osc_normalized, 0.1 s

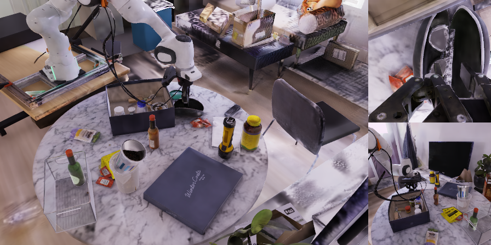R 647 269 76, 4 2 -100, -54 84 -1, 32. Camera 1427 -648 972, -50 57 -65, 75 66 0

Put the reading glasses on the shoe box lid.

[0.000, 0.000, -0.015, 0.000, 0.000, 0.000, 0.28]
